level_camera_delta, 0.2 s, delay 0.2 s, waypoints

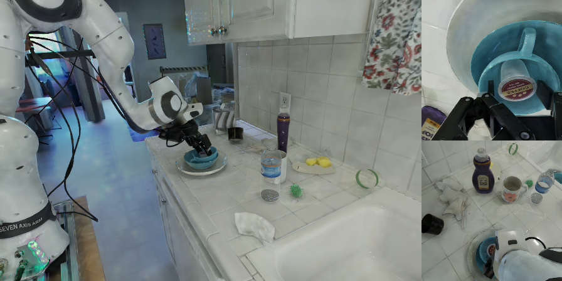R -53 419 884, 41 90 14, -65 18 74, 60. Camera 482, -3 38 92, 100 7 0

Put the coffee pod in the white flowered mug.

R500499502501501500499
